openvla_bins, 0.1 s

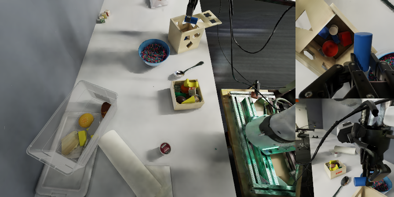R 202 -397 669, 0 47 88, -39 82 -43, 27. Camera 627, -2 -45 -89

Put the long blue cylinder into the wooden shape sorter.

128 127 130 128 128 128 0
